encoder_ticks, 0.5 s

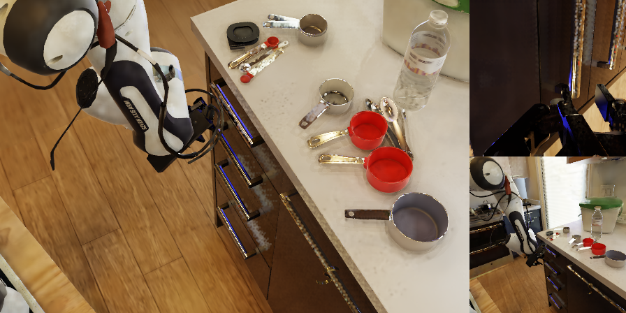R joints 7 35 3 -126 -138 156 68, 546 89 -183, 60 -15 -79, -76 20 -62, 32. Camera 102 -497 870, 36 40 -84, 74 -67 0
2131,2444,2085,609,482,3827,2822,32

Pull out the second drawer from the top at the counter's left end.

2120,2512,2088,676,471,3825,2821,32
